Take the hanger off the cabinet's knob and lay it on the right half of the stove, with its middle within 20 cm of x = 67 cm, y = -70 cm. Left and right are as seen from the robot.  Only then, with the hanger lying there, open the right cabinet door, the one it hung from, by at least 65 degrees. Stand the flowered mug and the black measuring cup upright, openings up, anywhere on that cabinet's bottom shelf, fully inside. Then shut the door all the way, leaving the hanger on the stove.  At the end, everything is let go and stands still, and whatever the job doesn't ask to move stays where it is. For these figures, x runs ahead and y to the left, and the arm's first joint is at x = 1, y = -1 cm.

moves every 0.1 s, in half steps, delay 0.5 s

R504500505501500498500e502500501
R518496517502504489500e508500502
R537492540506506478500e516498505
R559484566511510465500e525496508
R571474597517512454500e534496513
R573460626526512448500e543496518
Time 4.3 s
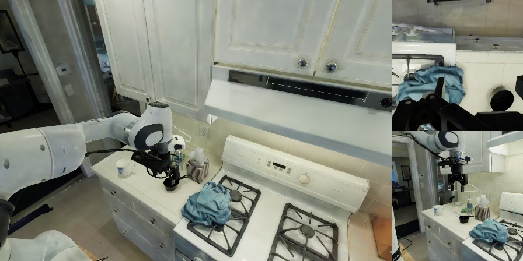C532 R467650391497600495414500551084e400568297

R565444656535512444500e548494525
R545430681544508445500e549494531
R517418702555502449500e547496539
R479412715563494456500e544496544
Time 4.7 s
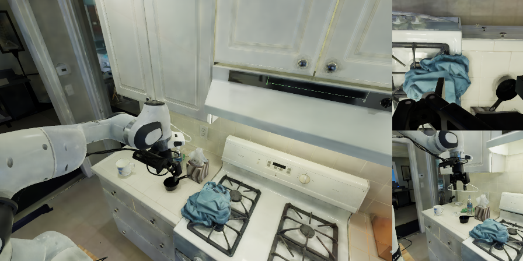C532 R472649397507600499416507554084e401568298

R440408718567484465500e540496546
R403412707565478475500e535498551
R371418689562472485500e529498549
R353428665557468494500e523500548
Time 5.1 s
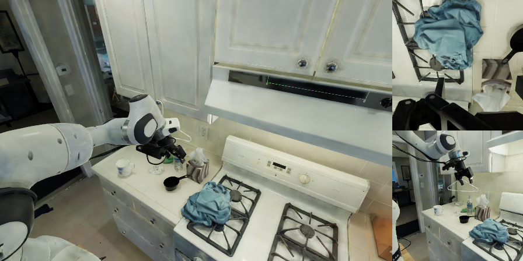C532 R480641419535592516422519560084e407567300

R349440636549466499500e518500545
R360452606540468503500e512500539
R383466578530472504500e508500535
R421476551520480505500e505500526
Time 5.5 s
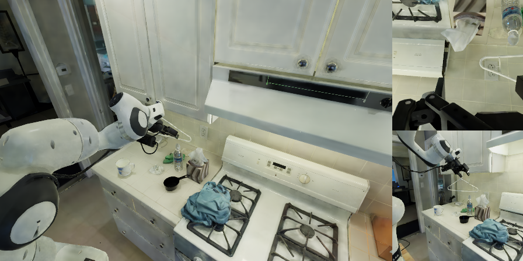C532 R470628451548573549420513558084e412567306

R461484531512490503500e504500516
R490488517507496500500
R501490510
R504492509
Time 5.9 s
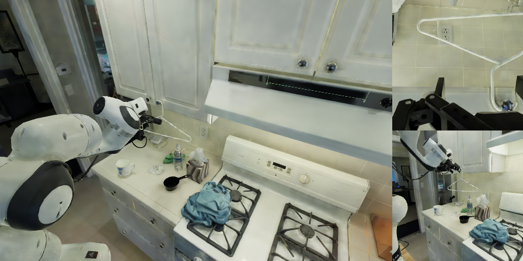C532 R446619471537558573411501545084e415567311

R502494508
R502494508
R503496506
R501498505
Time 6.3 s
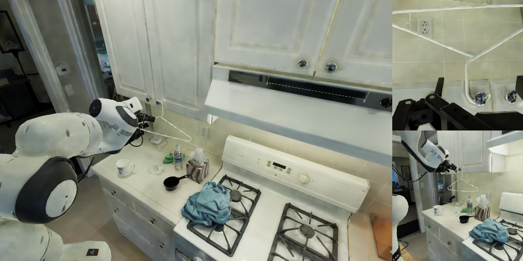C532 R438618475531554578408497539084e415567313

hold
hold
hold
hold
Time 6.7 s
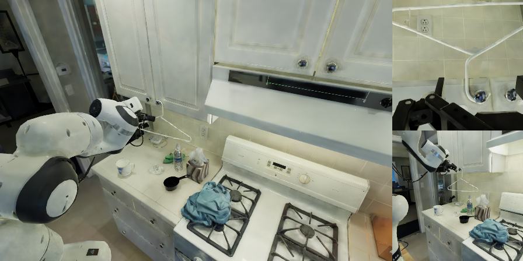C532 R438617475531553579408497539084e415567314

hold
hold
R512512523499500502484
R523524548500500504484
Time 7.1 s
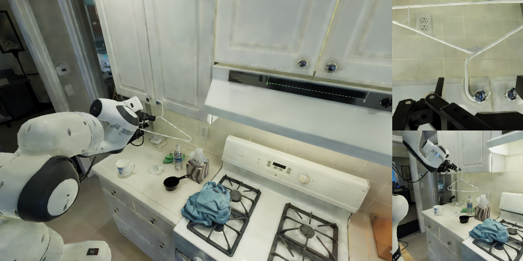C532 R438617476532553579408497539084e415567314

R533534570500500504472
R537542588499500506482
R538542598497498505477
R536540602498498503486
R537534603499498502480
R538530601500498500487
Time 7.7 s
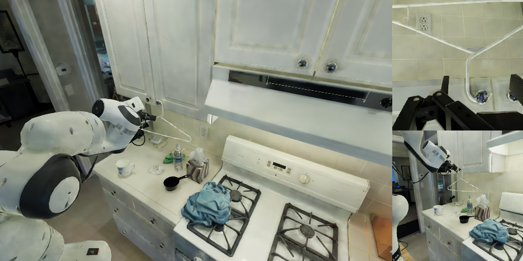C532 R440618478531553579408496539069e415567318

R539524592498498499491
R540520583
R532514565
R525510552
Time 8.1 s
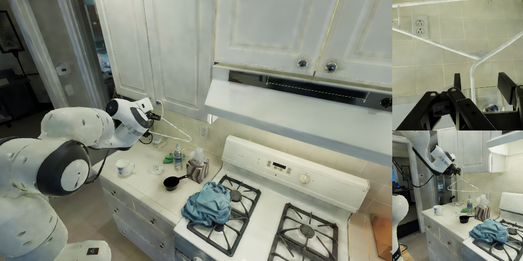C532 R445624490529554579408492539044e414569331

R518506533
R512502519
R507500508500498500469
R505500503500498500469
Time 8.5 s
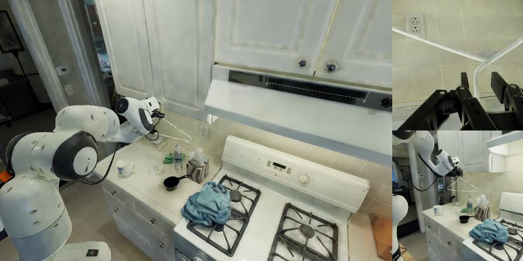C532 R450628502529555579408492539031e412573344

R504502500499498502471
R505504499499498502481
R505504499499498502490
R498510499497498501493
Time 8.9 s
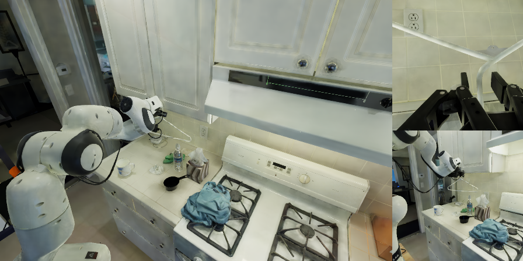C532 R452629507529554579408493539030e412575349

R499510497497498501493
R499510497498500499493
R499510497
R499510497
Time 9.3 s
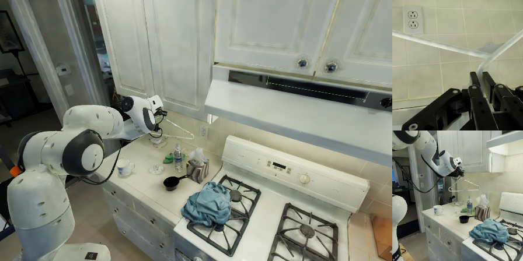C532 R453628508529554579408492539008e413576350

R499510497
R499510497
R496490491496500500493
R493470484495500501493
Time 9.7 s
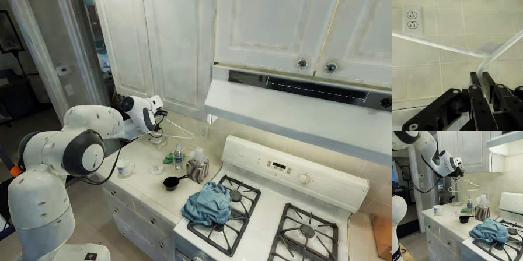C532 R453628508528554579408492539007e413576350

R490462481489498503493
R488456477484498507493
R473452454476498509493
R460452433472498512493
R466474411470498512493
R477494396471498513493
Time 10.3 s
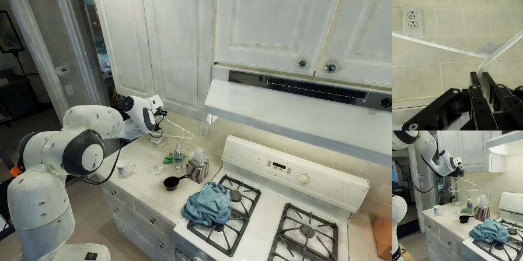C532 R453628508529554579408492539007e413575349

R488516389471498513493
R504534386475498511493
R513542387480498511493
R518546390482498511493
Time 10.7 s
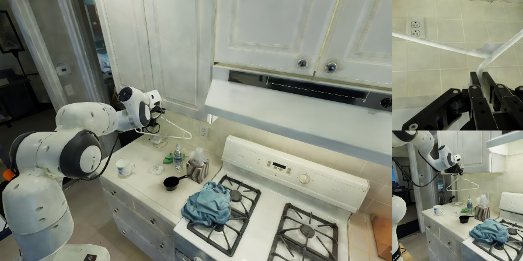C532 R450624504526563573408493539007e412573345

R513536406486498508493
R516534405488498509493
R518534406488498509493
R522538399488498509493
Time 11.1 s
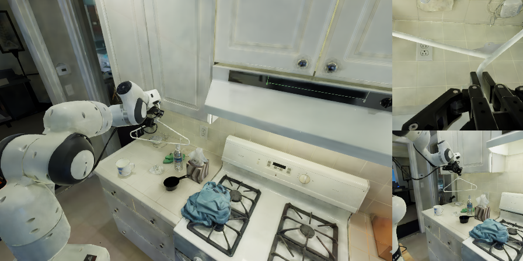C532 R450627492523573564409493541007e412570337

R517530411489498507493
R517530411491498508493
R518532409491498508493
R521536404489498507493
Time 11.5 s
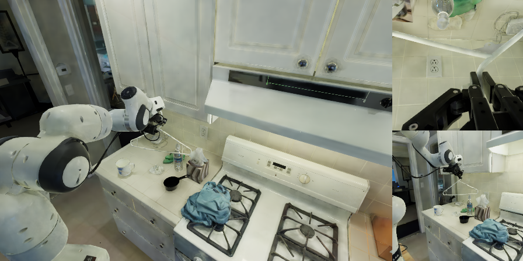C532 R454634482521578559409493541007e413569331

R526540399489500507493
R526540399491500508493
R523540400490498510493
R523540400490498510493
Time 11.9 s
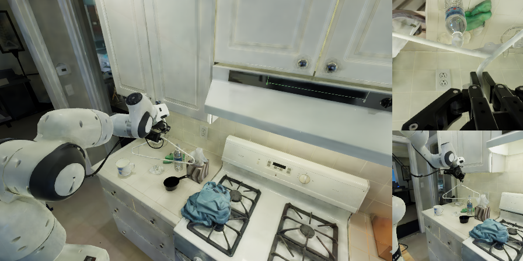C532 R459641472519581555409494542007e414568326

R524540403491498508493
R523540405491498508493
R523540405492498509493
R522538406492498509493
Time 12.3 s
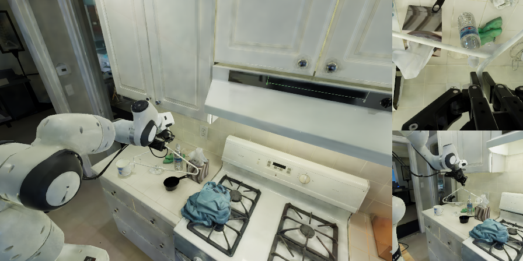C532 R464649461518585550410494543007e414567322

R524538407492498509493
R523538409492498509493
R523538409492500509493
R524538412492500509493
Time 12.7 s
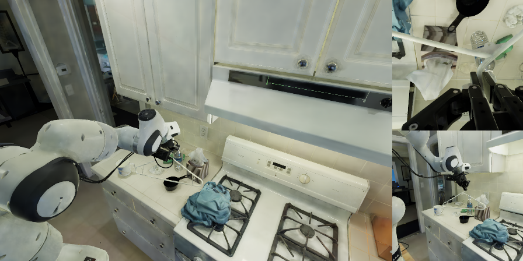C532 R470657449517588545410495544007e415567317

R523538414494498510493
R509522436498498508493
R509518441498498508493
R505514447498498508493
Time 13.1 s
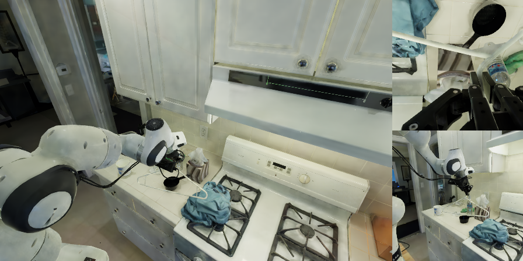C532 R477665437515591540411495545007e417567314

R507512448498498508493
R504506458499498506493
R501504463500498507493
R498502468501498505493
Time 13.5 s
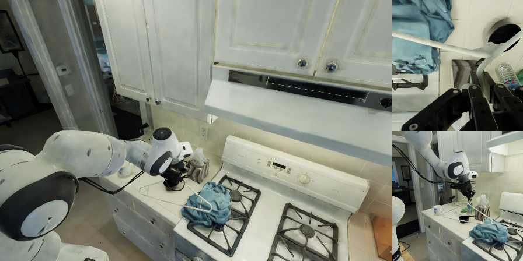C532 R482673427513593535411495546007e418567313

R498500468501498505493
R498498471501498505493
R499496474
R498496476501500505493
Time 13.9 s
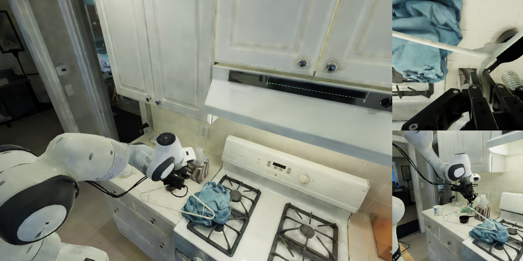C532 R485677421512594533411495546007e418567312

R497496477501500505493
R497496477501498505493
R494494483501498505493
R492492486501498505493
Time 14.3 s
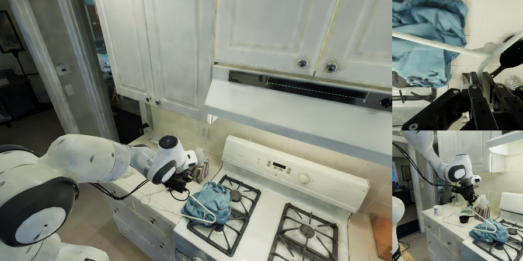C532 R486679418511594532411495546007e419567311

R490490490504498505493
R489488491504498505493
R489488491
R491488492
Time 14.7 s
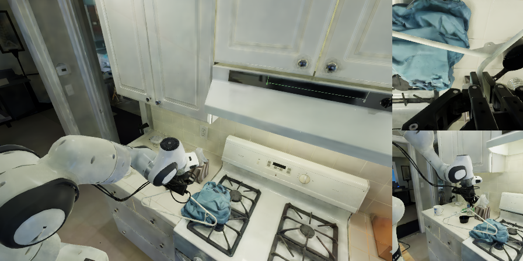C532 R487680416511594531412495546007e419567311

R491488492
R492490493
R494492494
R495496497
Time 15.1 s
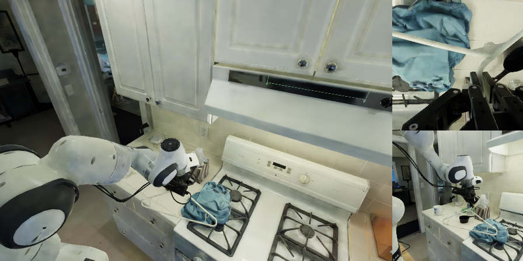C532 R487681415510594531411495546007e419567311

hold
hold
R501502503
R502502504
